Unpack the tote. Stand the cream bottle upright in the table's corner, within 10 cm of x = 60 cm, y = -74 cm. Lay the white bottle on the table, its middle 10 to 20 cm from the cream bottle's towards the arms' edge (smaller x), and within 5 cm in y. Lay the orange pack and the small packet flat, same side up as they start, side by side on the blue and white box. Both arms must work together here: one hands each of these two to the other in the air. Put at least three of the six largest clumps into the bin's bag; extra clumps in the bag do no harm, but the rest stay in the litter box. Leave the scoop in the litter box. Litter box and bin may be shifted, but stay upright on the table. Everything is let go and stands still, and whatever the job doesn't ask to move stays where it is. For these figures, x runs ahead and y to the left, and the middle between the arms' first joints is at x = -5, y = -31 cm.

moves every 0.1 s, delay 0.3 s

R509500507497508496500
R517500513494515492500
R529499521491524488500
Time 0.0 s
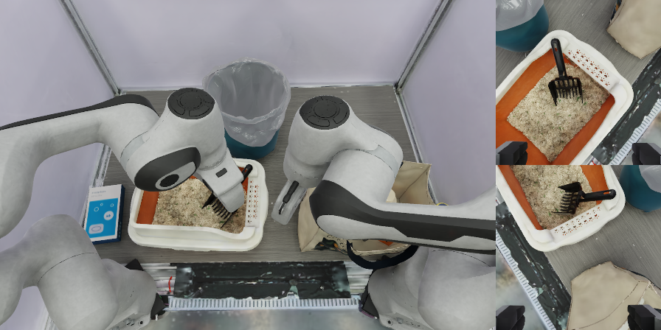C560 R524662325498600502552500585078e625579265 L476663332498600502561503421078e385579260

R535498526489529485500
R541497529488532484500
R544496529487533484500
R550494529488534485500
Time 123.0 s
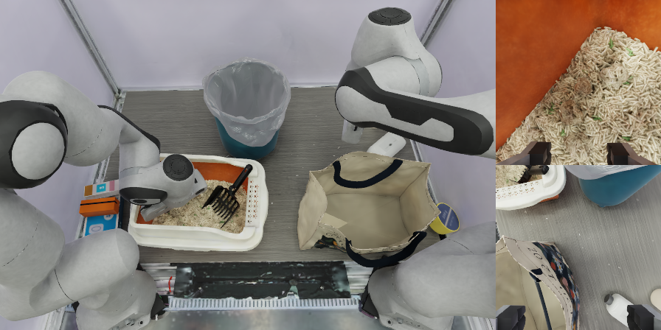C560 R560658371501600499526501597077e605574266 L436727345473596506579519558042e415576307

L508503501500498497500
L505503500
L503502500
hold
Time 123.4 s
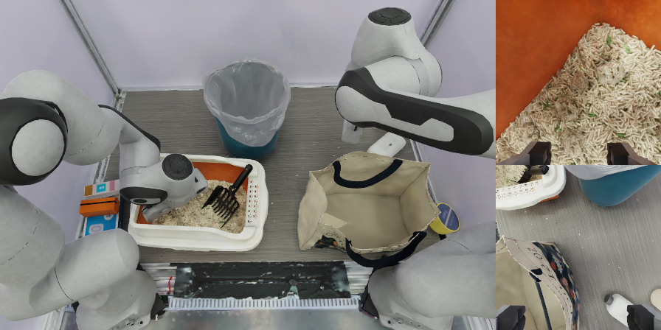C560 R560658371501600499526501597077e605574266 L438727345476597506578516560042e414576308

hold
hold
hold
hold
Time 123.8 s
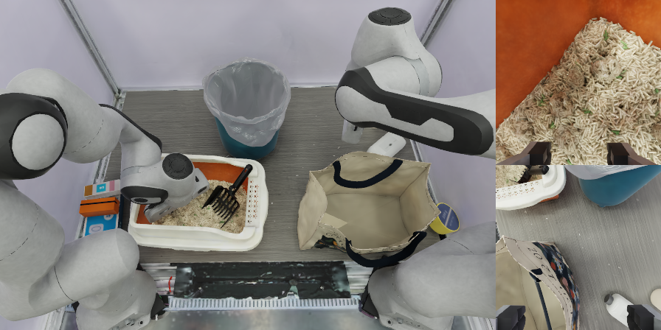C560 R560658371501600499526501597077e605574266 L439728345477597505578515561042e413577310

L497506498501497499500
L494513496502493498500
L493519494502490497500
L495523493501489497500
L498522494501491497500
L500520495501492498500
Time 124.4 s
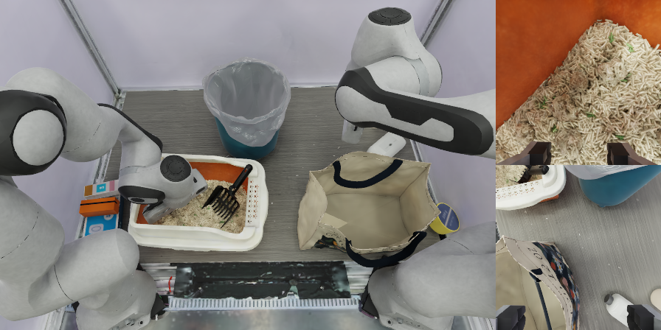C560 R560658371501600499526501597077e605574266 L437729345478597507576513563042e412578312

L502514498501495499500
L502509500
L502505502500499501495
L501502502501500502495
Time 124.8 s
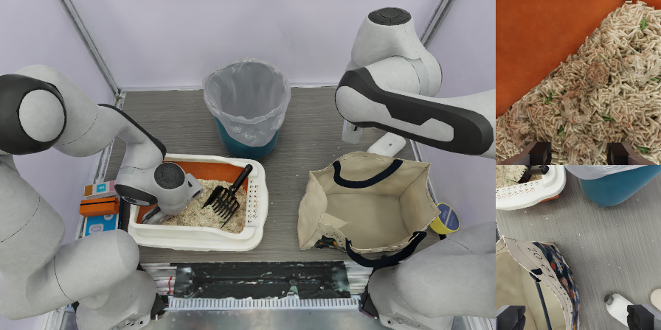C560 R560658371501600499526501597077e605574266 L435734342481598506571510570042e408581319

L500501502501500502495
L500501502501500502495
L500501501501500502495
L500501501500500501495
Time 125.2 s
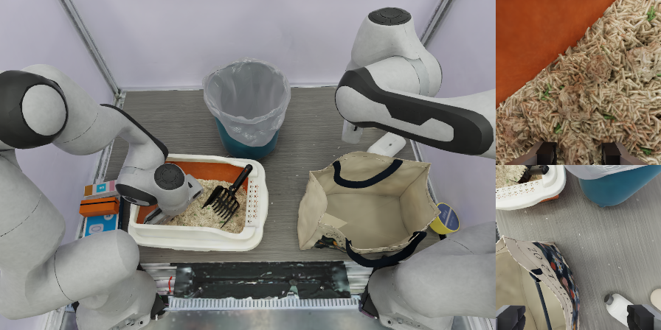C560 R560658371501600499526501597077e605574266 L436735342482598506570509571034e407583322

L500501500500500501495
L499501500500500500495
L499500500500500500495
L499500500500500500495
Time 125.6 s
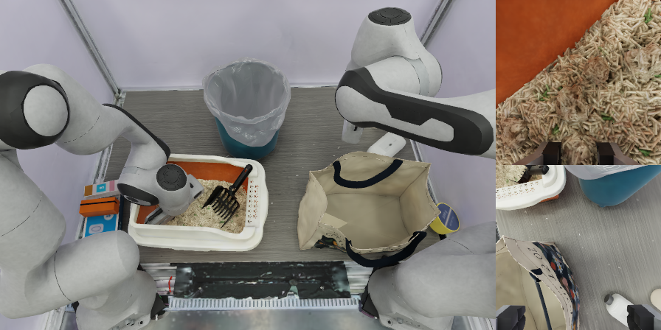C560 R560658371501600499526501597077e605574266 L436736342480598506570509571024e407583322

L500500500500500500495
L500500500500500500508
hold
hold
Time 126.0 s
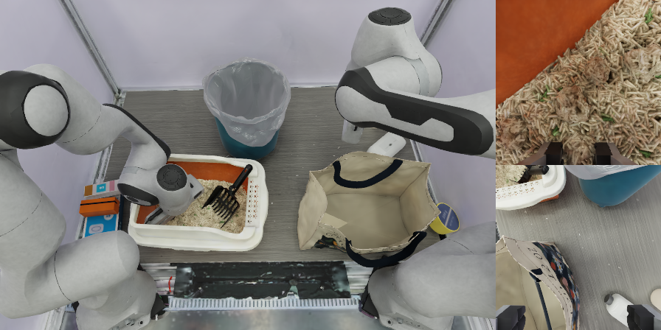C560 R560658371501600499526501597077e605574266 L436736343480598506569510571022e407583322

hold
L501494501498502501500
L502487503496504502500
L504480504494506503500
L505473505494508504500
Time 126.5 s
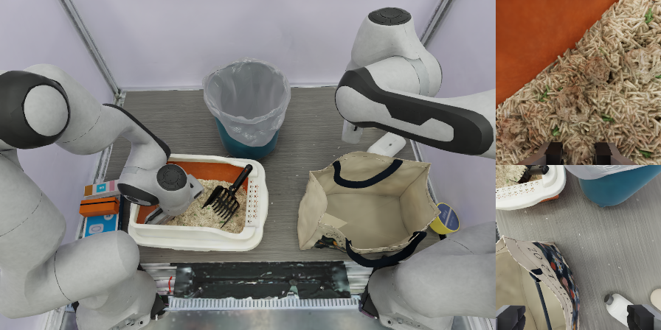C560 R560658371501600499526501597077e605574266 L436736343480598506569510571022e408583322

L505469503494508504500
L502469502494508503500
L501471501494508501500
L499474501494508500500
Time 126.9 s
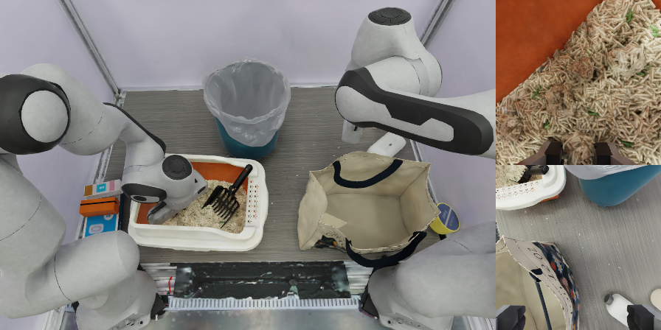C560 R560658371501600499526501597077e605574266 L439733344479598500571516569022e410581319

L500477501493509498500
L501479501493509496500
L504479502493511494500
L505478502493511492500
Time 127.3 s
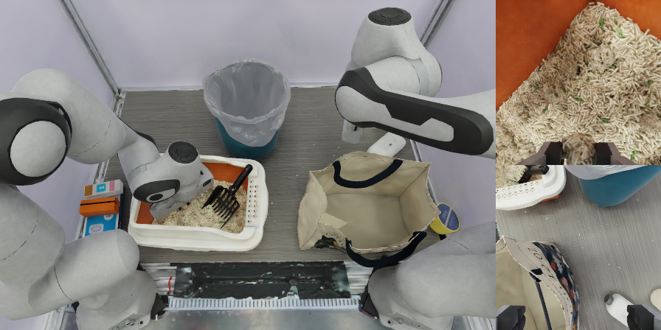C560 R560658371501600499526501597077e605574266 L443726345480598492575521563022e416576308

L510472503493513490500
L516465505494514488500
L520456508497515487500
L522449511499514487500
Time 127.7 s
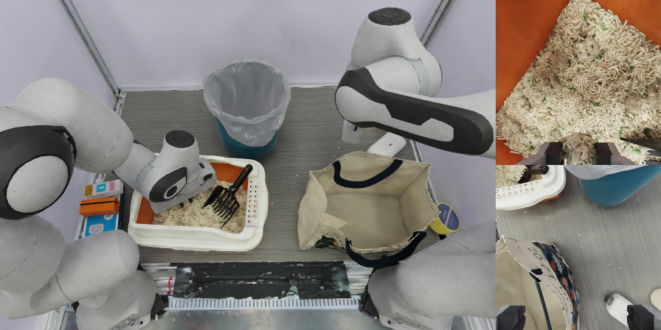C560 R560658371501600499526501597077e605574266 L447721345487598483581521556022e421574299

L523439514502513489500
L525432517504512491500
L529423522508511494500
L532416525510509496500
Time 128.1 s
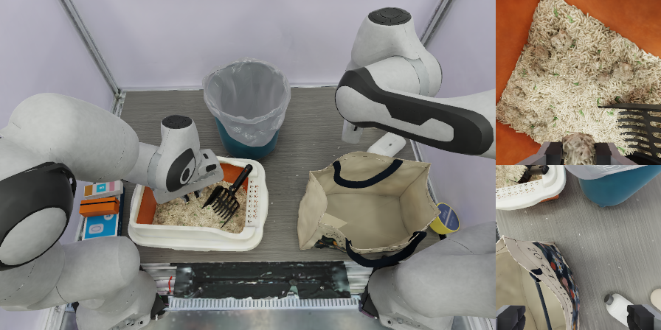C560 R560658371501600499526501597077e605574266 L454711346496597477588514545022e425573286

L533416528511506499500
L533418530512504500500
L530427534511500503500
L528435536510497505500
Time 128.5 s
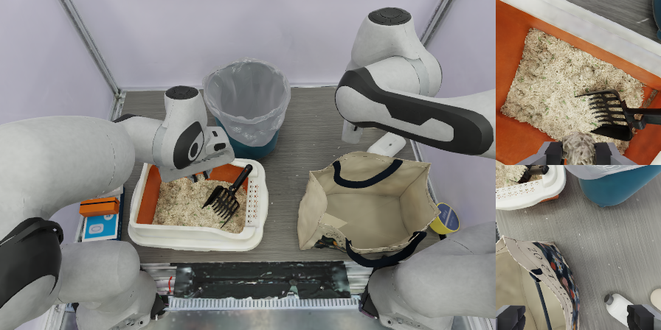C560 R560658371501600499526501597077e605574266 L465688354499599483593507536022e426574270

L528443543508493506500
L530449551506491506500
L532460560504491504500
L534468567502491502500
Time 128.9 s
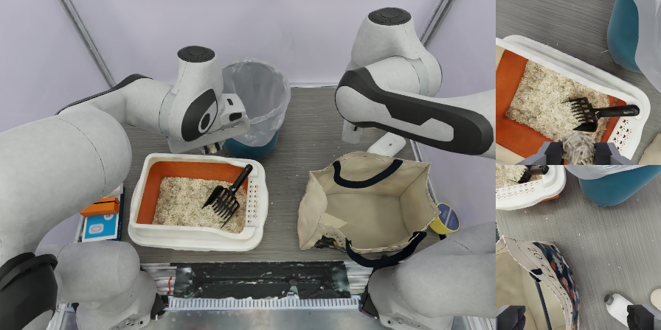C560 R560658371501600499526501597077e605574266 L474666364495600494592506538022e427574267

L535483571500493499500
L535494574499494496500
L534511573498496493500
L533523571498498492500
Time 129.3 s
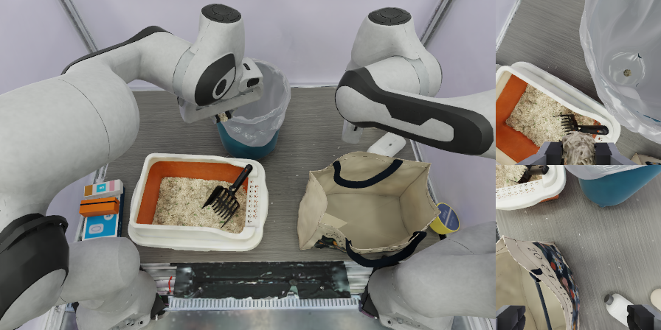C560 R560658371501600499526501597077e605574266 L481655378490599501589509546022e427574277

L531537565499500490500
L532546561500502489500
L530546550502503490500
L526542543503503491500
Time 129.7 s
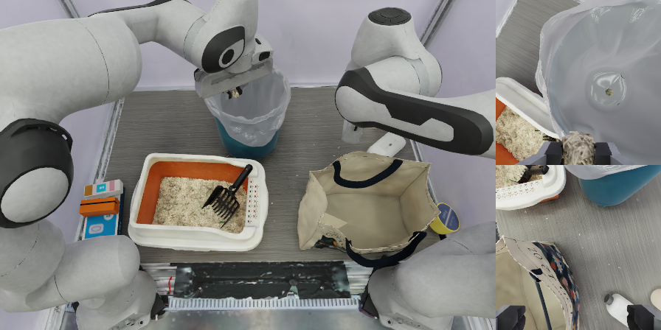C560 R560658371501600499526501597077e605574266 L488657397491600502587507549022e422576302

L522532533503503492500
L518522526504502494500
L513509518504502495500
L509500512504501497500
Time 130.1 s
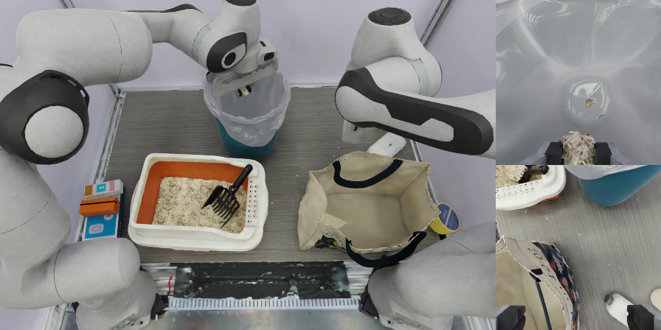C560 R560658371501600499526501597077e605574266 L494672411499600502588500547022e419583323

L506494508503501498521
L505492506503501498521
L504492505503501498513
L503493504503501498500
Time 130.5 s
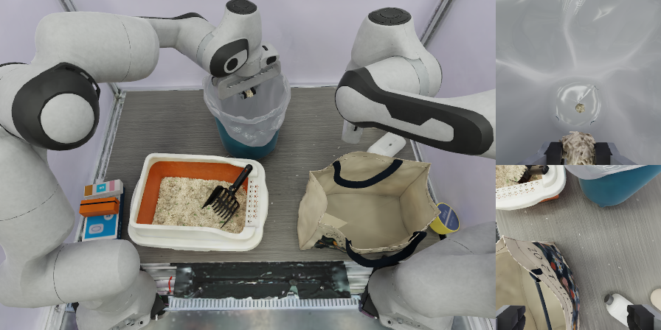C560 R560658371501600499526501597077e605574266 L496678415502600503589497546025e419588329

L502494503
L501496501
L500497500
L499498499
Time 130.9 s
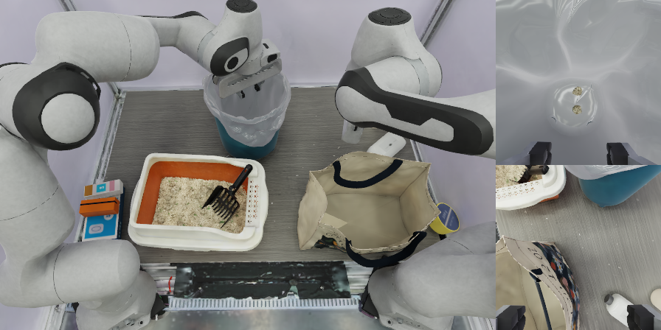C560 R560658371501600499526501597077e605574266 L497677416504600505588495546042e420588329

L498498499
L498498499
L498499498
L498500498
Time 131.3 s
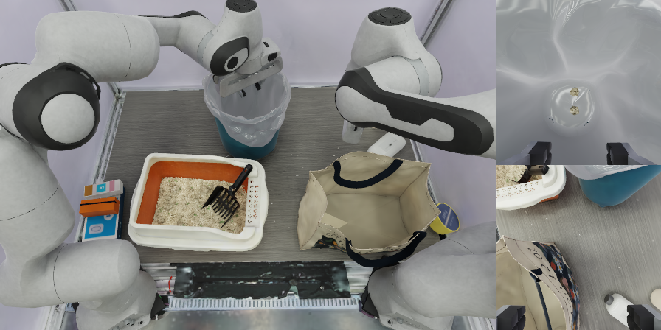C560 R560658371501600499526501597077e605574266 L498676417504600506588493546042e420588329

L498501498
L498502498
L499502498
L499501499
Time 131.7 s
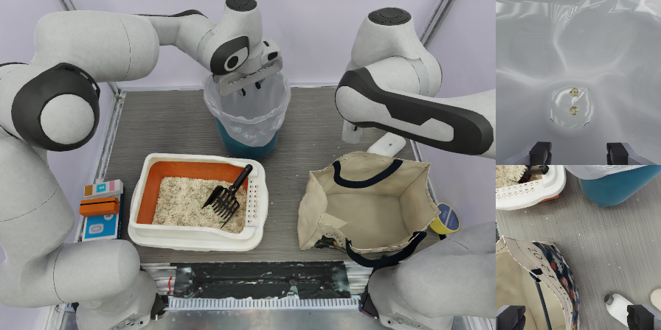C560 R560658371501600499526501597077e605574266 L498676417504600506589493546042e420587329

hold
hold
hold
hold
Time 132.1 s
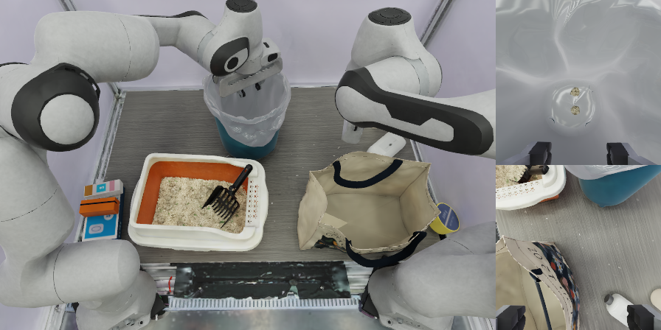C560 R560658371501600499526501597077e605574266 L497676417504600506589494545042e420587328

hold
L501495497502497504500
L502491494505494509500
L502484491509490513500
L502479487512486516500
L501472484515484518500
L498468483517483518500
L493461477520482519500
L489456471523481520500
